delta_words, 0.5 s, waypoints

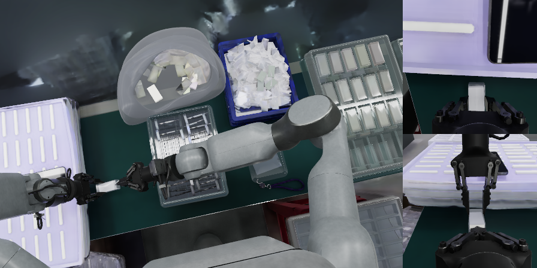R -268 1172 73, -81 56 -19, -23 0 97, 0. L -315 1178 62, 36 93 8, -21 0 98, 31. Camera 1231, 0 98 20, 100 0 0

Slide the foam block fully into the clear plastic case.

R left 11 down 4 near 3 tipaway 0 L right 0 tipaway 0 close 12
